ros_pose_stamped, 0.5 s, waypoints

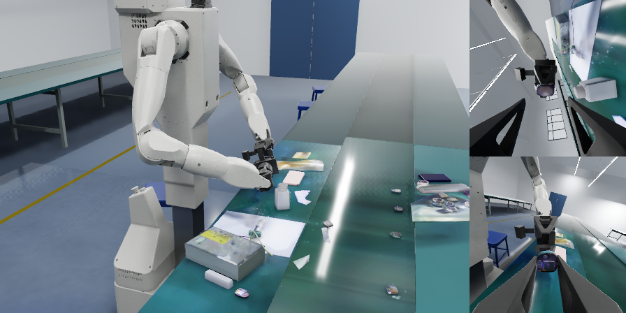R 403 -68 192, -26 97 1, 93 25 26, 33. L 384 -14 184, 26 -97 0, 25 7 -97, 72. Base. Camera 886 -1826 875, -31 89 -34, 94 33 0
right_pose: {position: {x: 0.4028, y: -0.0677, z: 0.1916}, orientation: {x: -0.351, y: -0.611, z: -0.502, w: 0.501}}
right_gripper: {position: 0.0335}
left_pose: {position: {x: 0.3844, y: -0.0138, z: 0.1838}, orientation: {x: 0.000, y: 0.707, z: -0.684, w: 0.182}}
left_gripper: {position: 0.0724}
base: {forward: 0.0000, left: 0.0000, turn_left: 0.000}

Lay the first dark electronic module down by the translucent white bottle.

right_pose: {position: {x: 0.4028, y: -0.0679, z: 0.1915}, orientation: {x: -0.351, y: -0.611, z: -0.502, w: 0.501}}
right_gripper: {position: 0.0000}
left_pose: {position: {x: 0.3843, y: -0.0139, z: 0.1839}, orientation: {x: -0.001, y: 0.706, z: -0.684, w: 0.182}}
left_gripper: {position: 0.0731}
base: {forward: 0.0036, left: -0.0238, turn_left: 0.000}
